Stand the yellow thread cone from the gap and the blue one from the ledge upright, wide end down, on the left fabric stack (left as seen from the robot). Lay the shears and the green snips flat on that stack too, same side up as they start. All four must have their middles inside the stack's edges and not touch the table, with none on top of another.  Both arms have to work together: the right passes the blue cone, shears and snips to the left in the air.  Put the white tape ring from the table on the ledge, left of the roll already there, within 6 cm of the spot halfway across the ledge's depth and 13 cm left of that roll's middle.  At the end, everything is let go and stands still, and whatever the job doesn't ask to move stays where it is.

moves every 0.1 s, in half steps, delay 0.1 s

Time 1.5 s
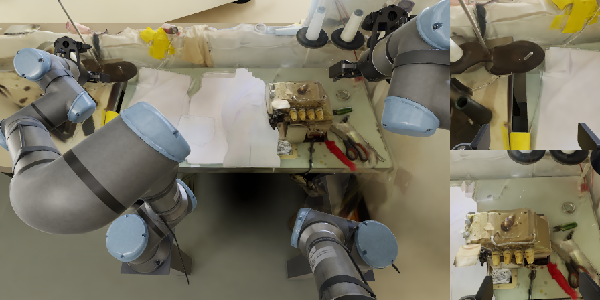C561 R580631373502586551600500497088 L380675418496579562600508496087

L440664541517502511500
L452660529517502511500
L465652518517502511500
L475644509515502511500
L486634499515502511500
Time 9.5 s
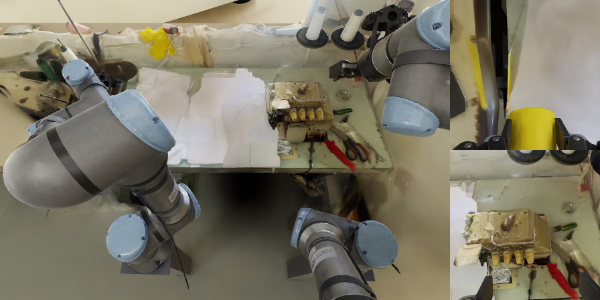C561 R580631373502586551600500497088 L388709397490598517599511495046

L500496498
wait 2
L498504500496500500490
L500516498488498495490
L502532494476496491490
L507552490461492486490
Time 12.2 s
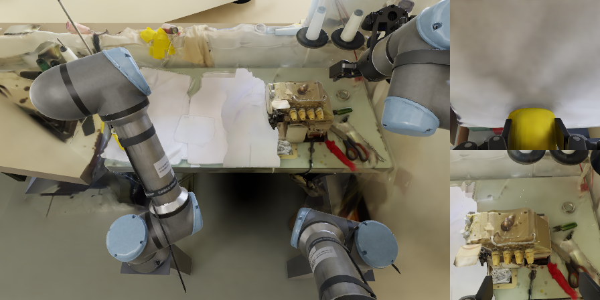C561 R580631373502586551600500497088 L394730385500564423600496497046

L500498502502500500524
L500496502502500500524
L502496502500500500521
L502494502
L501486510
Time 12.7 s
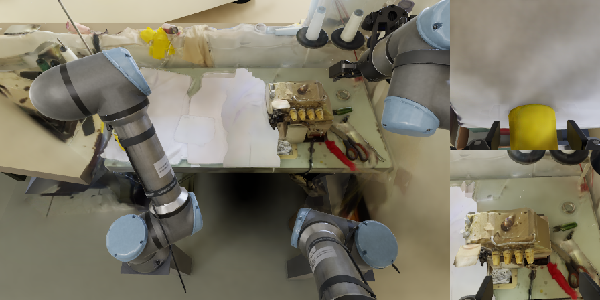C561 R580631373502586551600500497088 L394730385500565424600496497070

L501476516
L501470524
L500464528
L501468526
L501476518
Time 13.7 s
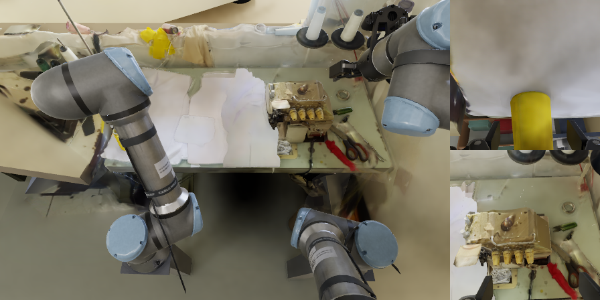C561 R580631373502586551600500497088 L394724389500565424600496497070

hold
R506512504498498500500
R521546517496494500500
R544596532492486498500
R570650544490478497500
R592696545490470499500
R606728538490466499500
R585682525494472502500
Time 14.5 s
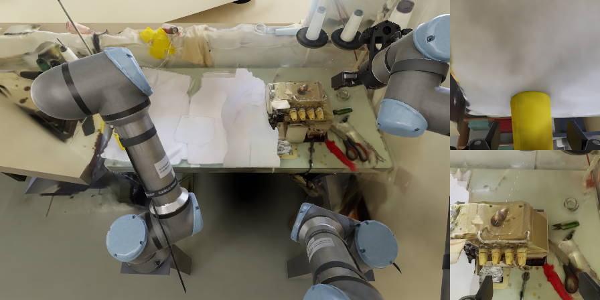C561 R587647378498588547600499505088 L394724389500565424600496497070

R583684513496472502500
R574676502498474504500
R566664496500474504500
R552636493502480504500
R536592492502486502500
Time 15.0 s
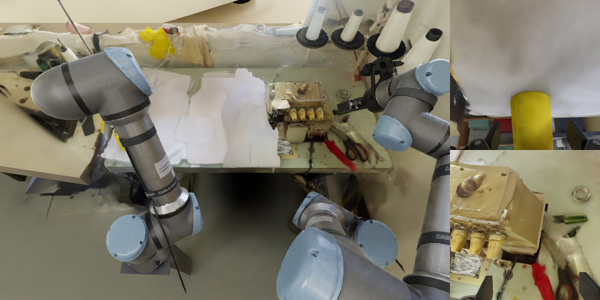C561 R599675380491589544598500520088 L394724389500565424600496497070

R520556495502492502500
R510530497
R506514498
R502506498
R502504500
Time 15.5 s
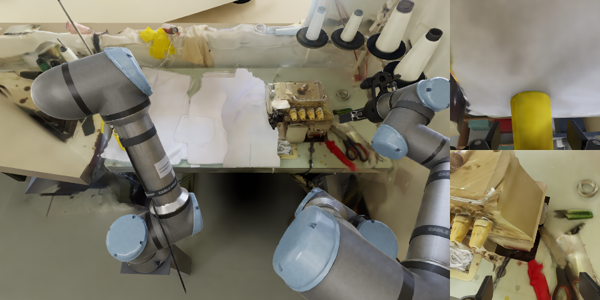C561 R603684380488589544597501524088 L394724389500565424600496497070

hold
hold
R506510504500498500500
R523536515500490500500
R546578529500482500500
R572624538500472500500
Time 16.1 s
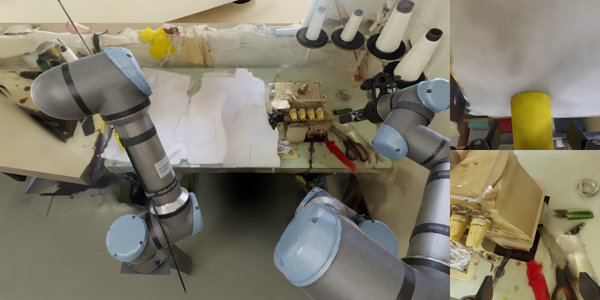C561 R604686380487589544597501526088 L394724389500565424600496497070

R590668539502462500500
R596698533504456502500
R591712519508454502500
R578706506510456503500
R560682495512462503500
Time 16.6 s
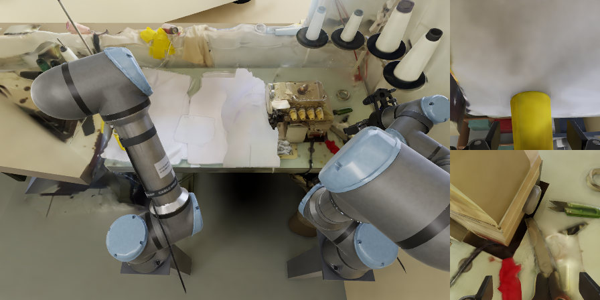C561 R617710386478588542590501544088 L394724389500565424600496497070

R541640490510472503500
R525592491508482502500
R512554493504490502500
R506528496502494500500
R504512498
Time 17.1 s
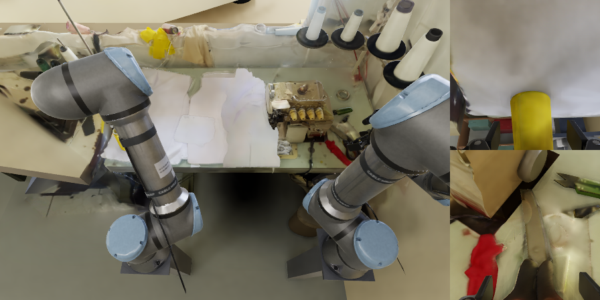C561 R623730385471586542583500556088 L394724389500565424600496497070

R502506500
hold
hold
hold
hold
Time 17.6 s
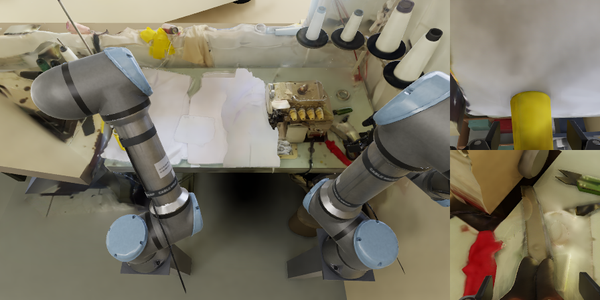C561 R623731385471586542582500557088 L394724389500565424600496497070

hold
R498508504500500500483
R496516506500500500483
R494522508500500500483
R492526508
R490528507500500500490
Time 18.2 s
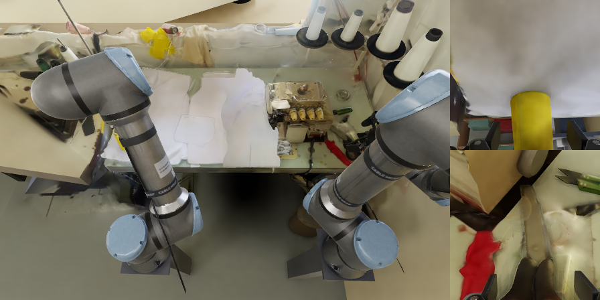C561 R623732385471586542582500557075 L394724389500565424600496497070

R492522506
R494516504500500502460
R496510502500500502460
R496506500500500502460
R496502500
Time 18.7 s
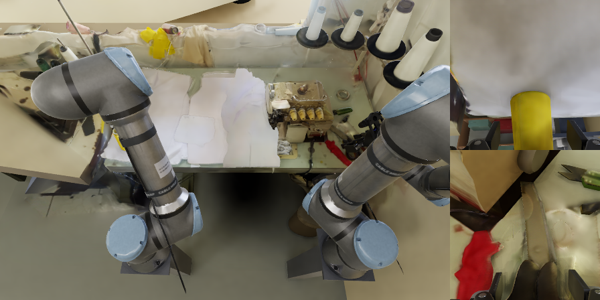C561 R622735386471586542582500557066 L394724389500565424600496497070

R498502500500500500460
R498502500500500500460
R498502498500500500460
R498502498500500500460
hold
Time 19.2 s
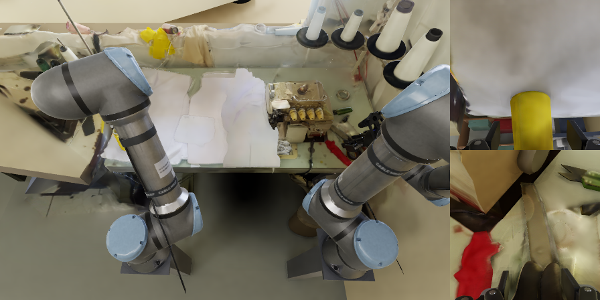C561 R622735386471586542582500557057 L394724389500565424600496497070

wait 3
R502500494
R505500490
R509498486
R511498485
R513498485
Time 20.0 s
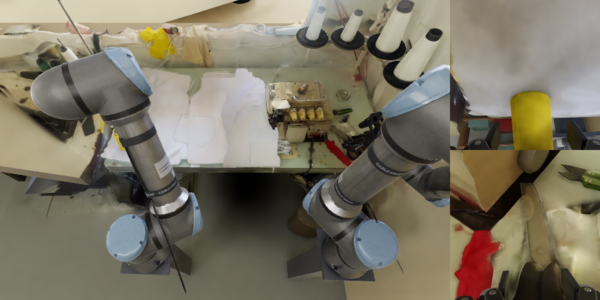C561 R623735386471586543582500557057 L394724389500565424600496497070

R509498486
R507486490
R504476494
R502466496
R502470498500500500460
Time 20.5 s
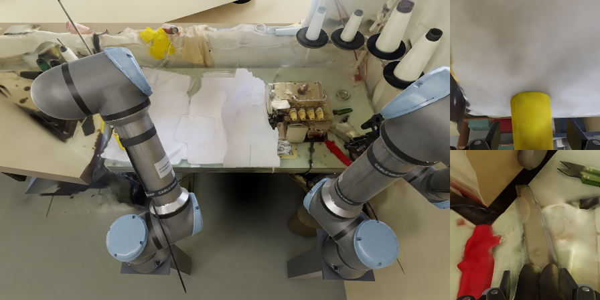C561 R624734384471586542582500557055 L394724389500565424600496497070

R502478500500500500460
R502486500500500500460
R502492500
R502494500
R502496500
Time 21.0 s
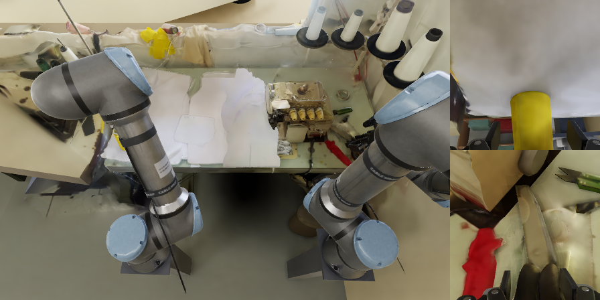C561 R624731384470586542582500557054 L394724389500565424600496497070

hold
hold
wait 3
L523468523502496502500
L571402562506488506500
L596368579508484506500
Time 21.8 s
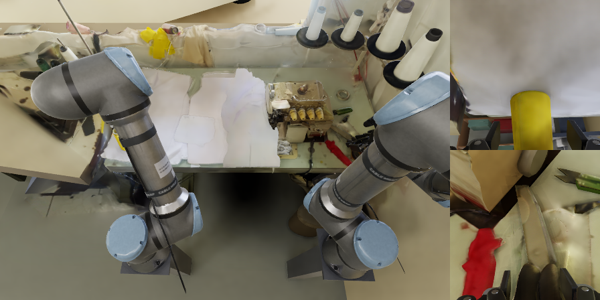C561 R624731384471586542582500557054 L395723390501565424600496498070

L586380569506486506500
L563412548504490504500
L539448526502494502500
L521474513
L512488507
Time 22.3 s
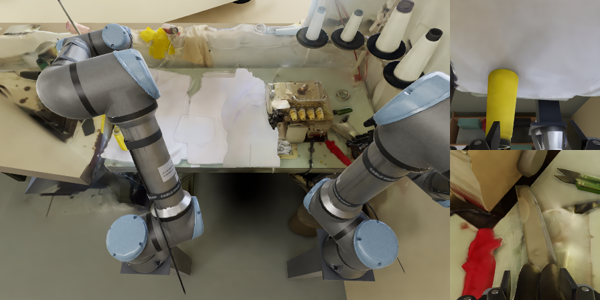C561 R624731384471586542582500557054 L405709398504567425600499504070

L506494502
hold
hold
L496504498
L496504498
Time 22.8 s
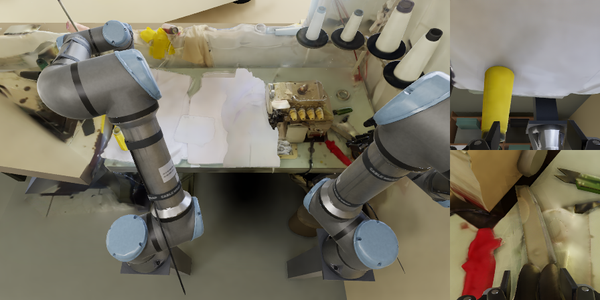C561 R624731384471586542582500557054 L407707399504567426600499504070

L496506498
L496504498
L496502498
hold
hold
hold
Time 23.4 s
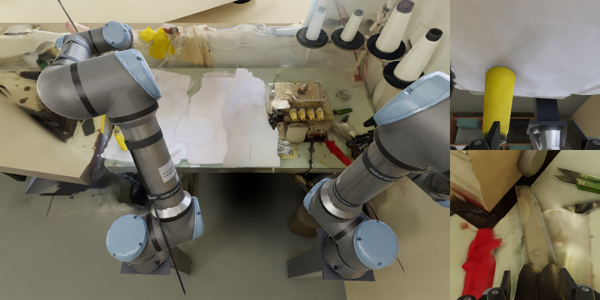C561 R624731384471586542582500557054 L406708399504567426600499504070

hold
L508494502502498502500
L530480506506490504500
L562458509512478509500
L601432516517464513500
L641406518523450517500
L675380518527438520500
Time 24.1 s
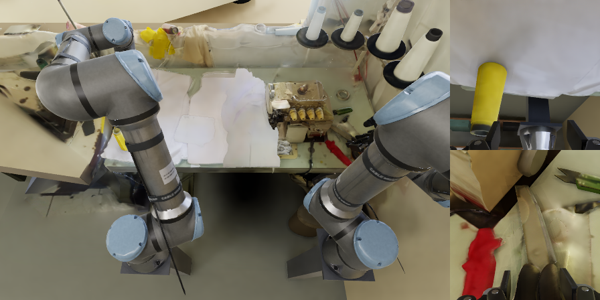C561 R624731384471586542582500557054 L412703400507570429599502512070

L704358513527426520500
L666384507521440513500
L678372502519436511500
L687360494518432507500
L705344485518426503500
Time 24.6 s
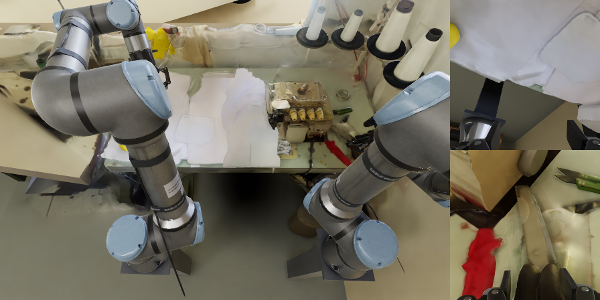C561 R624731384471586542582500557054 L437685402522579443589507544070

L665372485514442501500
L666368477510442497500
L658370473508444494500
L654370466504446492500
L638382466503452490500
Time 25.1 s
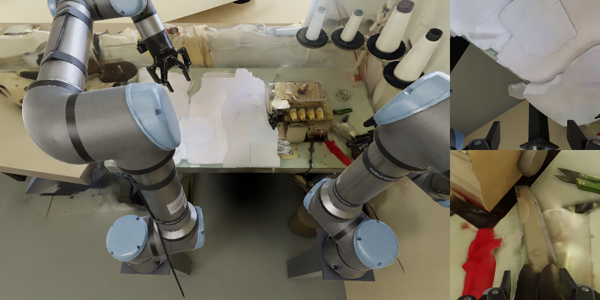C561 R624731384471586542582500557054 L463665400537583459570503571070

L608406470502462492500
L573438478500476494500
L543462486500486496500
L525480491500494498500
L512490497
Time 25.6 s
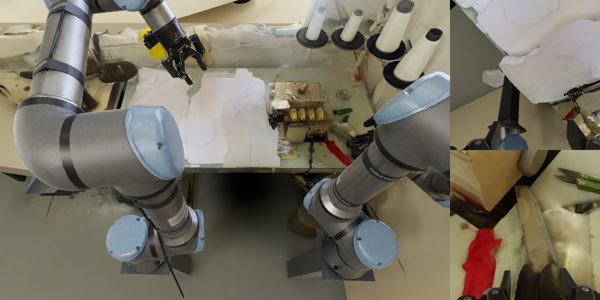C561 R624731384471586542582500557054 L478652396547582468556500583070

L508496498
L506498498
L504498498
hold
hold
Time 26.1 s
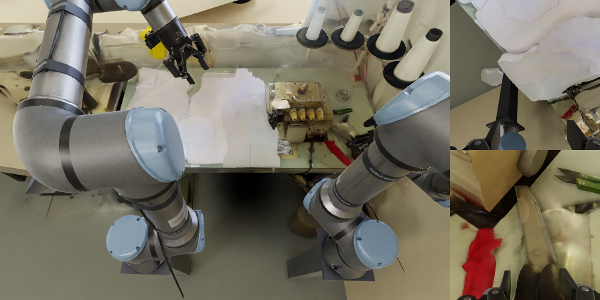C561 R624731384471586542582500557054 L479651396547582468556500583070

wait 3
R502494500
R506478502500500498490
R514452503498500496490
R520418503498498492490
R522382501497496490490
R518346495497496488490
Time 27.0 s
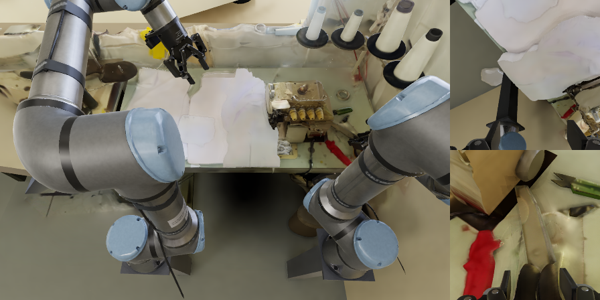C561 R625726384472586542582499557054 L479651396547582468556500583070

R509314486497494486490
R494290472497494484490
R474272457497494482490
R453266439495494482490
R434268422495494482490
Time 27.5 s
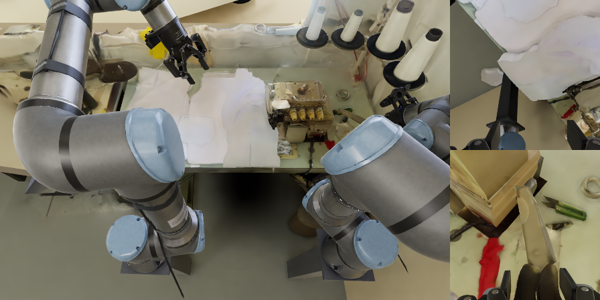C561 R626698382477589540580494559054 L479651396547582468556500583070

R417282409495494482490
R407304403497496484490
R405332403497496486490
R413366413497496488490
R430404432498498492490
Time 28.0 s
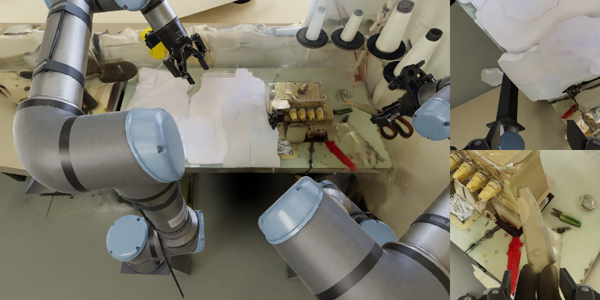C561 R615667369484591537578488562054 L479651396547582468556500583070

R453440453
R471466472
R485482485
R494492492
R498496496
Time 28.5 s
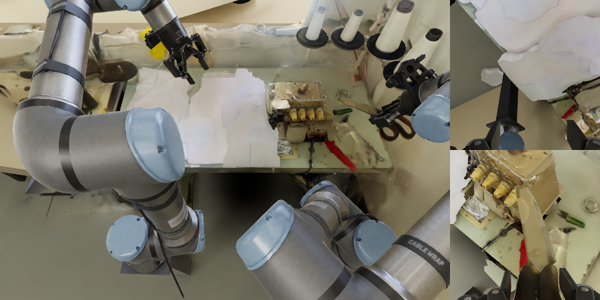C561 R608658363486592537577486562054 L479651396547582468556500583070

hold
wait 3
R500500504
R493498514498498500490
R482494527
R468492544498496500490
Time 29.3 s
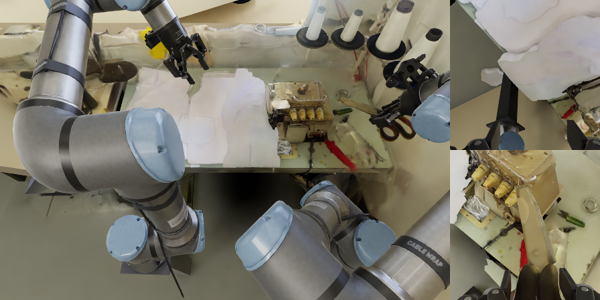C561 R607657363487592536577486562054 L479651396547582468556500583070

R450488563498494502490
R431486582500494502490
R406486601500492502490
R377486615502492504490
R347488626502492504490
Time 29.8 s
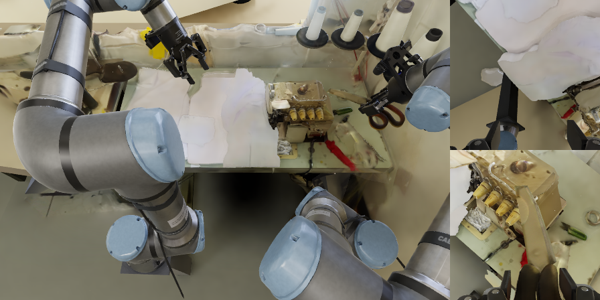C561 R598655374485592535575487565053 L479651396547582468556500583070

R313492628504490506490
R277496626504490508490
R317498594504492508490
R291502585505492510490
R264506571505492512490
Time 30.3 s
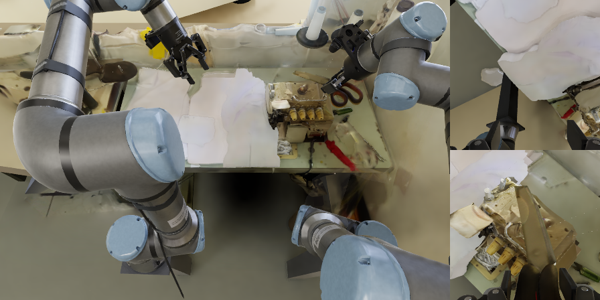C561 R574654390481591536573489568053 L479651396547582468556500583070

R226510559505492514490
R273508542503494512490
R252512524503492514490
R241516504503492514490
R292514496503494512490
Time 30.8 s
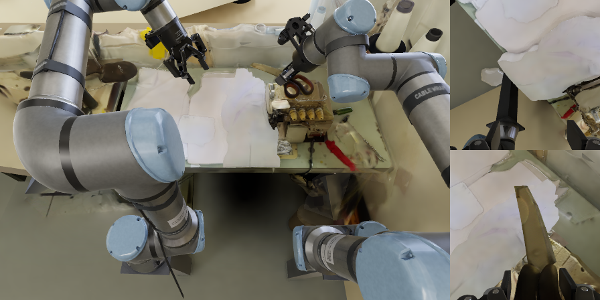C561 R539655399474589537571492570053 L479651396547582468556500583070

R277516480501494514490
R274518465501494516490
R266520451499494516490
R277520444499494516490
R307518441499494514490
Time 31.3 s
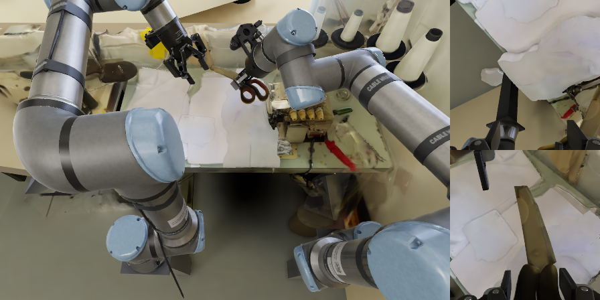C561 R505657396466586537569496572053 L479651396547582468556500583070

R354516452499494512490
R404510465500496508490
R443508479
R471504488
R484502493
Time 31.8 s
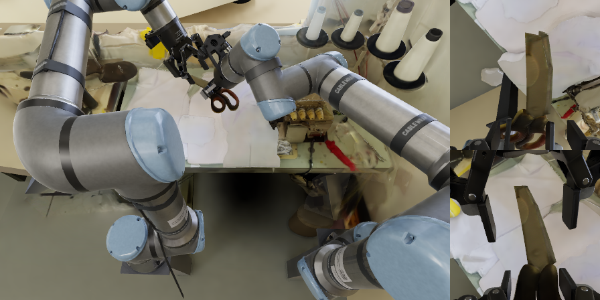C561 R485659390461585536567500574053 L479651396547582468556500583070

R492502496
R494502498
R496502498
hold
hold
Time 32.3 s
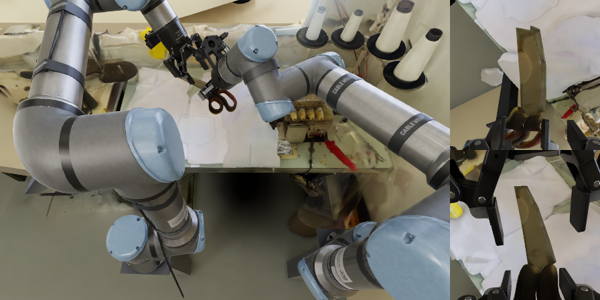C561 R484659389460584536567500574053 L479651396547582468556500583070

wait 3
R500490502
R498478504
R496466504502500502490
R494456506
R494450506
R492446504504500504490
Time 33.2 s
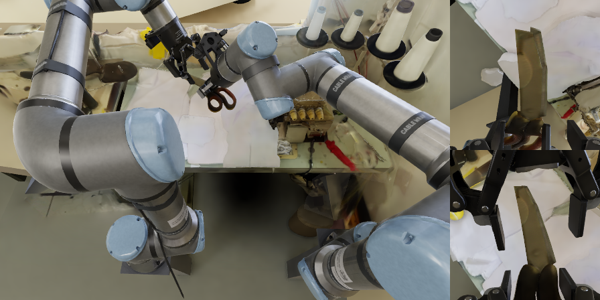C561 R483656390460584536567500574053 L479651396547582468556500583070

R492450504
R494462502
R496474502
R498482500
R498488500
